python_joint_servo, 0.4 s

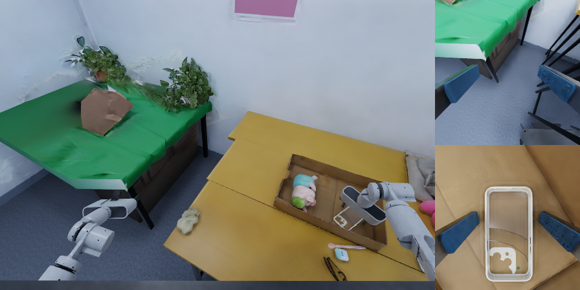R joints -69 63 93 -55 7 63 48, 490 -649 29, 20 -34 -92, -87 -50 0, 94. L joints -81 -91 104 -98 20 43 -23, 525 420 118, 75 2 -66, 3 -100 0, 94. Torso joints 368. Base. Camera 60 0 886, 73 0 -69, 0 -100 0
right.servo_j([-1.212, 1.095, 1.621, -0.955, 0.130, 1.102, 0.834])
right.gripper.move(0.094)
left.servo_j([-1.421, -1.581, 1.817, -1.709, 0.342, 0.758, -0.404])
left.gripper.move(0.094)
torso.move(0.368)
base.move(0.000, 0.000, 0.000)

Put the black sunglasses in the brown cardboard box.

right.servo_j([-1.228, 1.081, 1.621, -1.039, 0.142, 1.170, 0.835])
base.move(0.000, 0.000, -0.001)
